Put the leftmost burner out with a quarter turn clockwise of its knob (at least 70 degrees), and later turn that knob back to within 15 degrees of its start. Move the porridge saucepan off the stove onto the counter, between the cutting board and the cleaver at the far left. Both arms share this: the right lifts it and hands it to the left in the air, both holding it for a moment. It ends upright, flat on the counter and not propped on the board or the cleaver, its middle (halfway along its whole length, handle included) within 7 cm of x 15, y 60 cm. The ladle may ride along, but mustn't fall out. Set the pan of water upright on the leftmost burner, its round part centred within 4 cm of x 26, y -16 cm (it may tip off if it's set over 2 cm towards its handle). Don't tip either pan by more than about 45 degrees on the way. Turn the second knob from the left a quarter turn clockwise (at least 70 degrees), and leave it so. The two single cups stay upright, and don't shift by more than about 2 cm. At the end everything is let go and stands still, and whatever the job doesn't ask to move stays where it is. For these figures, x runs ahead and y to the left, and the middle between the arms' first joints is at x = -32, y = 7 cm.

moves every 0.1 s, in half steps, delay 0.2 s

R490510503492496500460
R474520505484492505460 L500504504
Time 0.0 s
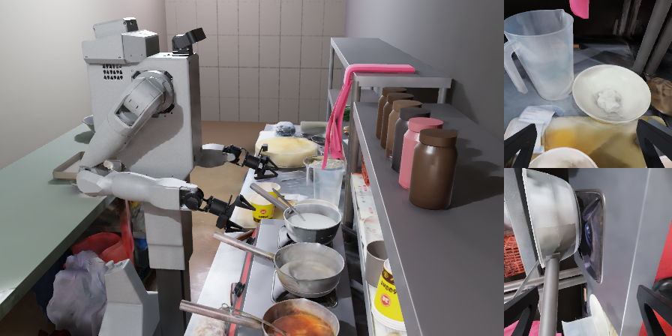C520 R498689632593536490464593506089e346665677 L530688751593536489488499401089e372677765

R453542511468486508460e425468406 L500504504
R431560514457480512479e405454381
R415574519441474513495e397440371
R401586521433468516500e404430385
R409586525431466518500e423438406
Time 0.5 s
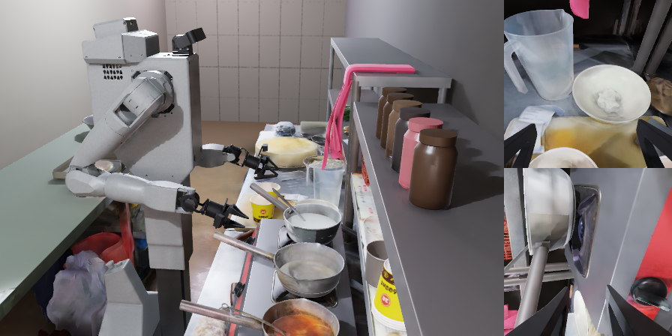C520 R491695634593536490463591480034e337661667 L530688751593536489488499401089e372677765

R427576526435468518500e448452425
R463550520443474513500
R489532519447476511500
R501524516448476509500
R501526514446476509500
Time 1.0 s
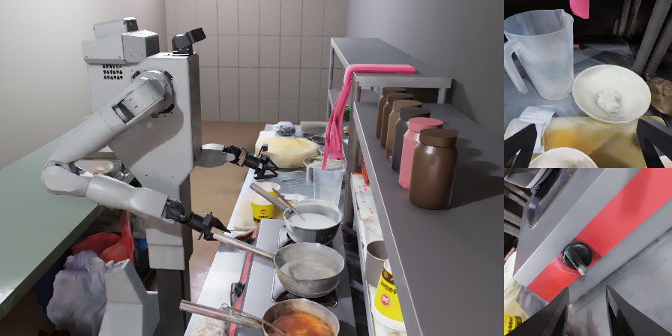C520 R478711641590542492465559427034e326653648 L530688751593536489488499401089e372677765

R501528514449478511500
R501524516451478511500e516508433
R501518510464484506500e515506439
R500512502474486505500
R498508494488496503500
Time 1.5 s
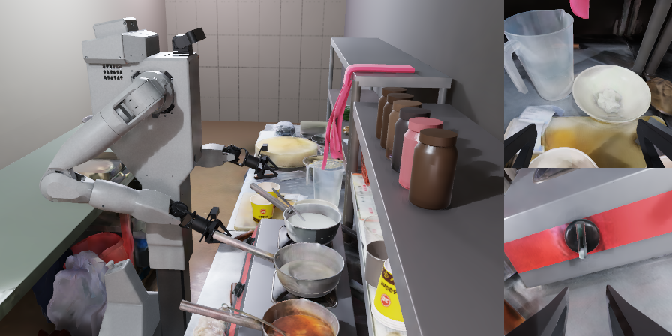C520 R478716646589544491480521404034e328654638 L530688751593536489488499401089e372677765

hold
R496502500
hold
hold
hold
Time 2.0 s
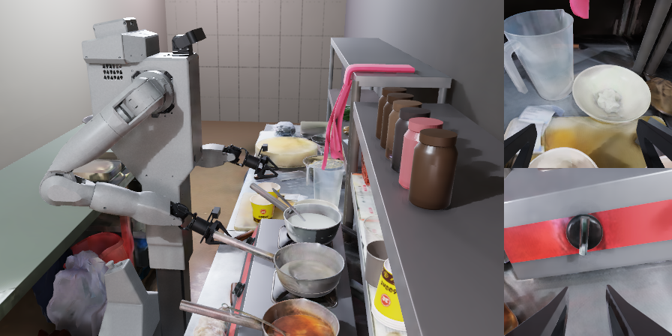C520 R478717645589544489481515403034e331656633 L530688751593536489488499401089e372677765

R516496497
R536492494504502500500
R560486491508504500500
R575480488508504498500e554548495
R569488488506504498500e553544489
R559498489
R540510492
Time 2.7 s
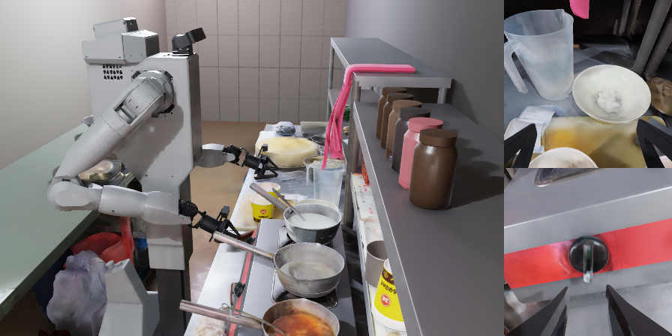C520 R491715644589545490478521405034e337662634 L530688751593536489488499401089e372677765

R528510496
R512510501500500500472
R504506502500500500472
R500502502500500500485
hold
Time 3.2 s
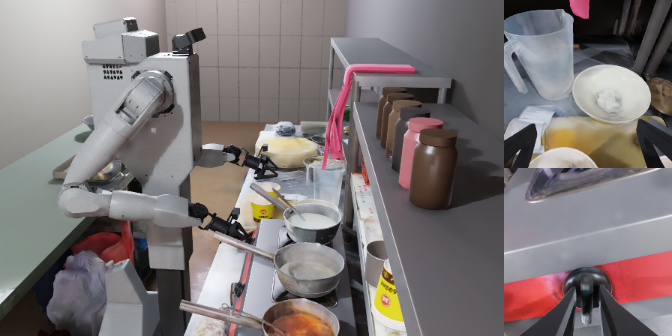C520 R497716642589544489478521405011e343667634 L530688751593536489488499401089e372677765

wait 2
R500500500524512499490
R500500500546524496490
R500500504572536492490
R498502504584542489490
R498502506594548489490
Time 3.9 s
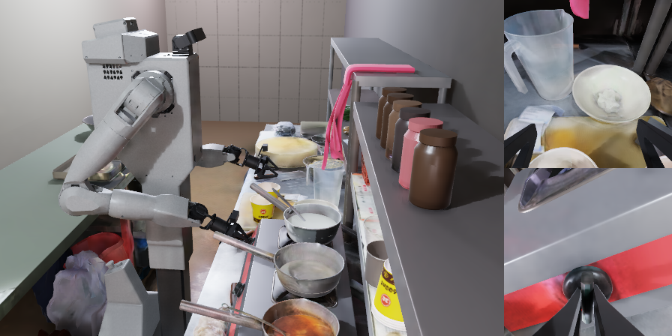C520 R497716642589545489467546418011e343667643 L530688751593536489488499401089e372677765

R498500506596550489490
R498500504602552488490
R500498504608556488490
R500498506596550489490e509496552
R500498506584544489490e503498516
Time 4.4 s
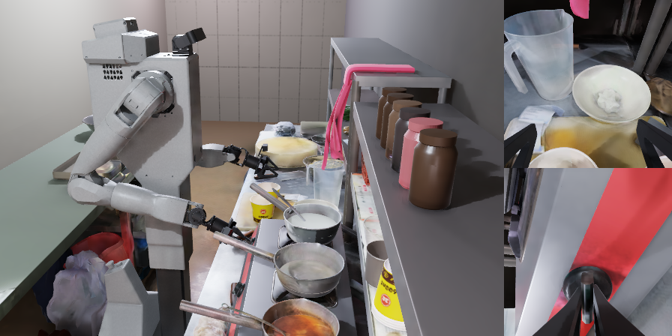C520 R496717641588545489453586481011e344667665 L530688751593536489488499401089e372677765

R500498506552524493490
R502498506522508497490
R502496506504500498524e500500496
R502496506502498498524e497500490
R502496504502498500520
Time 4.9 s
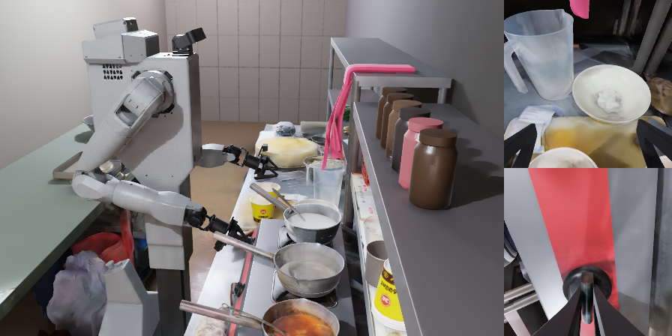C520 R496717641588546488457588522013e345667671 L530688751593536489488499401089e372677765

R500498496
hold
hold
hold
hold
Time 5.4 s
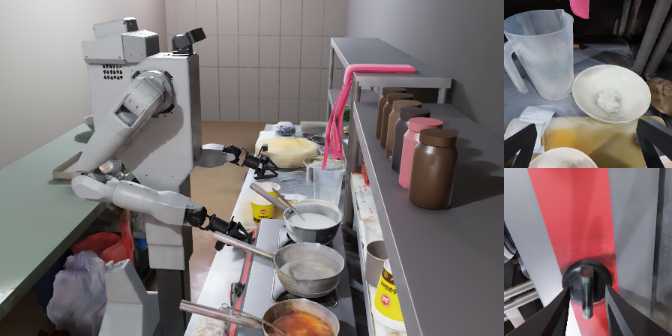C520 R497717643588546490457588522033e344666670 L530688751593536489488499401089e372677765

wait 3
R492496502
R486492503
R472478504500498496500e459482446
R460472504500498494500e444470431
R456448498497490486522e436462421
R462432494497486480522
R484416503499484476513
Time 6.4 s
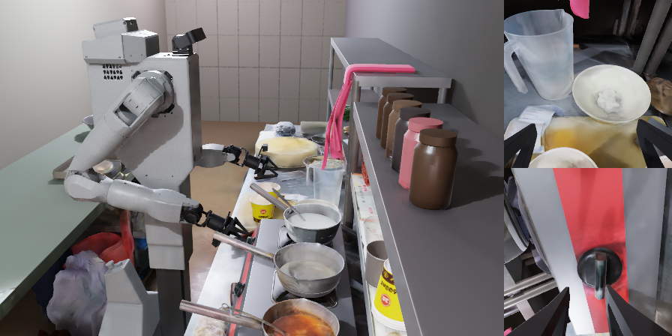C520 R492709643591540492462590522042e338663663 L530688751593536489488499401089e372677765

R501408516501484474500
R518404531499488478500
R530404538499490484500
R532412544501492488500
R532416538499494486500
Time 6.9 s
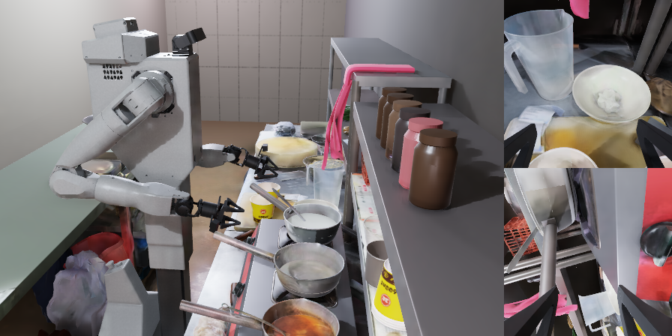C520 R491688647597523503477596518054e331659655 L530688751593536489488499401089e372677765

R523440527499496490500
R517462519500498494500
R508482508e505506490
R504494502e501502488
hold
